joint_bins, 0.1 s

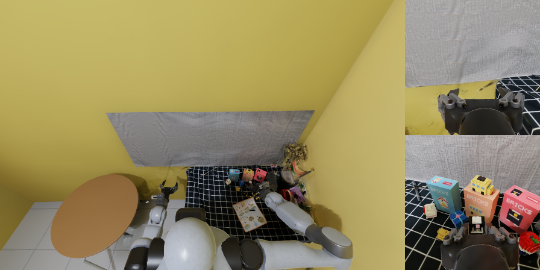R joints -149 -2 85 105 84 -8 0, 506 -399 61, 74 19 -64, 25 -97 0, 35. L joints 76 -75 -29 -115 -14 25 -2, 536 207 77, 95 -13 -30, -14 -99 0, 90. Camera -112 -43 1232, 70 0 -71, -2 -100 -2

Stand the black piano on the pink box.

128 128 128 128 128 128 128 0 128 128 128 128 128 128 128 255
